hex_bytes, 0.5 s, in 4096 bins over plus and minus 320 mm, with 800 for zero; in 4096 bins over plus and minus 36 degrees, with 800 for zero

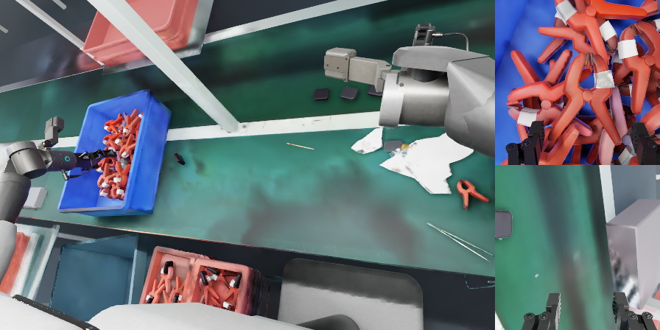R 88 500 396, 16 62 77, 26 -78 57, 44. L -814 609 403, -14 91 39, 94 0 34, 72. Camera 710, -40 83 39, 90 44 0

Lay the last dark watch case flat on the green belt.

8008008008008008006557FF9326727F59827BD601
